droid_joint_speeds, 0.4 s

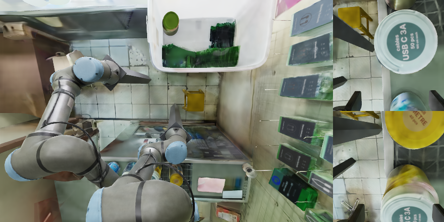R joints 148 -80 -139 -62 81 -74, -299 -451 465, -4 21 -98, -74 -67 -12, 88. L joints -206 -133 -70 -67 102 -68, -402 -337 460, 19 -11 -98, -74 -67 -7, 88. Camera 242 -41 1257, -18 -10 -98, 70 -71 -6

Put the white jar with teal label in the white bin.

[-0.02, -0.18, 0.05, 0.13, 0.00, -0.02, 0.00, 0.00, -0.13, 0.16, -0.03, 0.00, 0.00, 0.00]
